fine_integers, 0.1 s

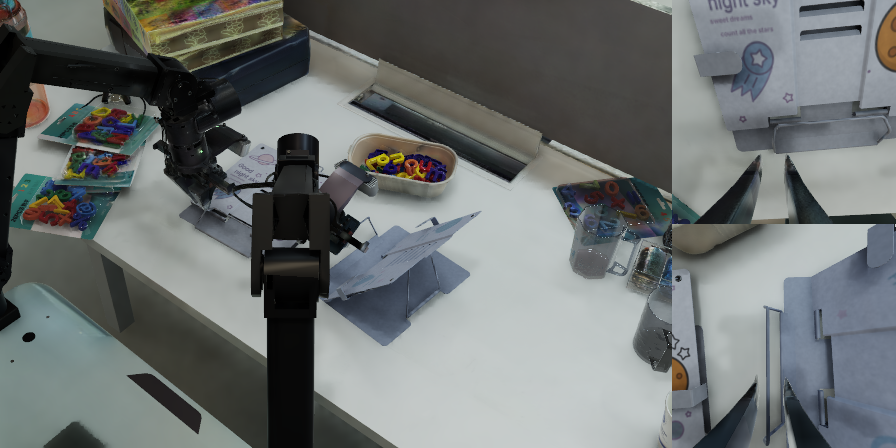R 429 -38 48, 54 -6 -84, -10 -99 1, 21. L 351 193 51, 9 -2 -100, -7 -100 1, 20. Camera -370 -648 1054, 57 44 -70, 62 -79 1
42890,-3791,4764,29735,-1511,8759,2136,35108,19309,5068,31229,-1148,1417,2003

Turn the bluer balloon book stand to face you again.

42983,-3718,4659,29745,-1511,8786,0,35085,19299,5061,31231,-1164,1414,2000
